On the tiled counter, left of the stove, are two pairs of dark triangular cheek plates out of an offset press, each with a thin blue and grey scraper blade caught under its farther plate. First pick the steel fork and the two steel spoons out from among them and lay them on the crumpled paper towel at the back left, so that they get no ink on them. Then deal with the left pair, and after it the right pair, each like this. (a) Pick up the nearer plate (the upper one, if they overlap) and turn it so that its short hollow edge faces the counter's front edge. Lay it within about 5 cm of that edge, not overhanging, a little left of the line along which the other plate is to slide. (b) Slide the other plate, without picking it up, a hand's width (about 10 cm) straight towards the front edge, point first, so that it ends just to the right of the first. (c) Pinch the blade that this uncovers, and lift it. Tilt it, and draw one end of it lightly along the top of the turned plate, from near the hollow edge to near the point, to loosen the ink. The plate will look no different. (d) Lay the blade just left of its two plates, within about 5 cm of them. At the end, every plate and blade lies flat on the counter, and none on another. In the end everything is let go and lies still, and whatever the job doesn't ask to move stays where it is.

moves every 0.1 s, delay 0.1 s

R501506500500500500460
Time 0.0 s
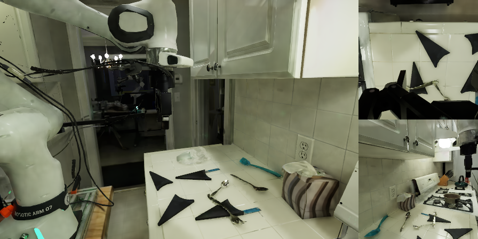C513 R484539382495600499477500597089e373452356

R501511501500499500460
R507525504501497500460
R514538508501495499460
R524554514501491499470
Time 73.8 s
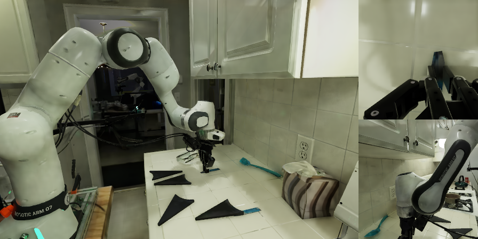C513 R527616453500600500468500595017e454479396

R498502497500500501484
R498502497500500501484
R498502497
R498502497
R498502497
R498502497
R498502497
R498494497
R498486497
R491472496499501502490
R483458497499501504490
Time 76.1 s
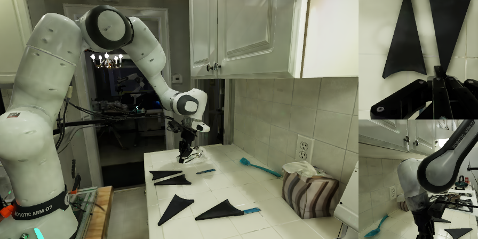C513 R496601448472596492474500597001e443466391

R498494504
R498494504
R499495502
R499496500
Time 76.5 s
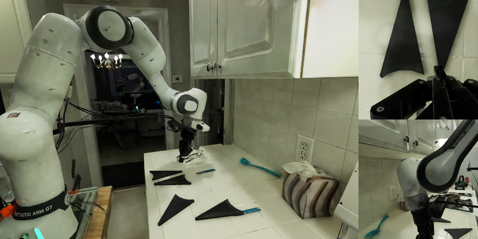C513 R496600450472596492473500596001e443466391

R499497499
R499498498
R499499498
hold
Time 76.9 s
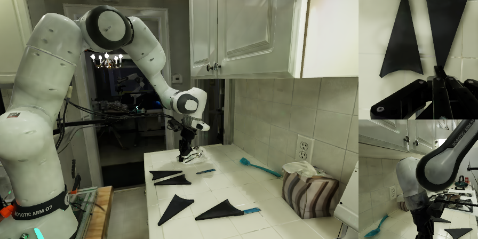C513 R496600450471595492473500596001e443466391

hold
R504504499501500499500
R507509499501499497500
R519519500502498493537
R530528502503497489537
R544533503505496485534
R553535503506495482524
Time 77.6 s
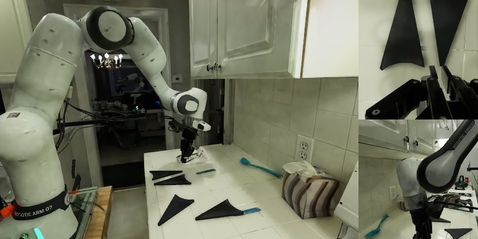C513 R501602450477597493472500596018e444467391

R553529503506495483514
R549522504505494484505
R538515504504495487500
R530511505503495490500
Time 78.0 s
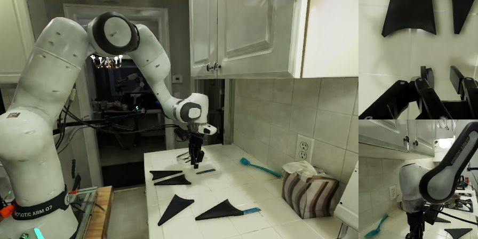C513 R514608450492600498470500595038e447470393

R520509505502496493500
R514508505502497495500
R510509504501497496500
R509509504501497497500
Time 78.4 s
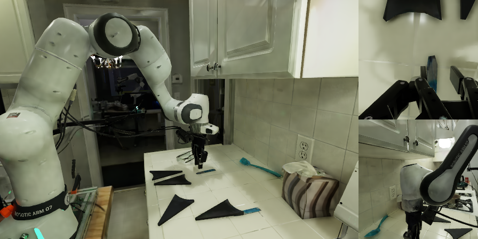C513 R518608451497600499468500595038e447470393

R508509503501497497500
R508509503501497497500
R507509502500498498500
R505507502
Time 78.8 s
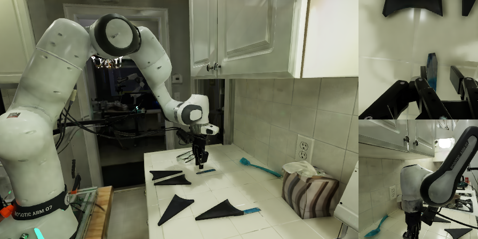C513 R519609451499600500467500594038e448471393

R503503502
R502500502
R501498500
R500498499
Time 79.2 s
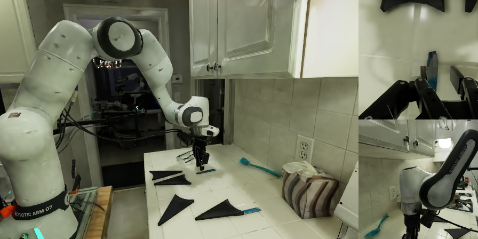C513 R520611452499600500466500594038e449472394

R499498499
R498499499
R498499499
R498499499
R498499499
R498499499
R498499499
R498499499
R498499499
R498499499
R498499499
R498499499
R498499499
R501503497500501500500
R503507496500502500500
R503507496
R504510498
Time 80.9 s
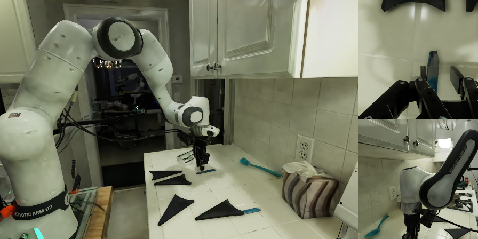C513 R520611451499600499466500594038e449472394

R504512499
R504514501
R504515501
R505514502
